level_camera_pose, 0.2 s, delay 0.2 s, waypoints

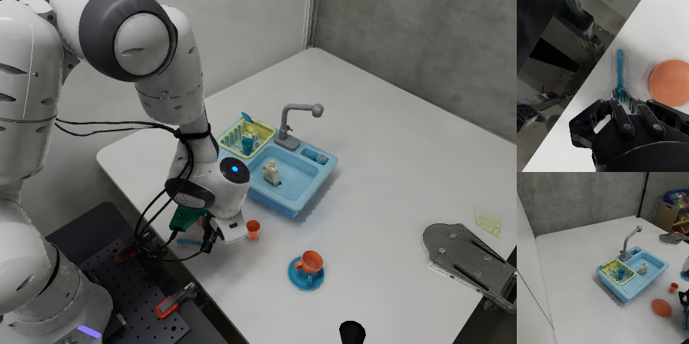R -139 847 493, -28 96 4, 21 2 98, 22. Camera 878, 0 74 67, 100 -1 0
R465712373472596504521502598022

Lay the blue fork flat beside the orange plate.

R468713375473596506522500598000
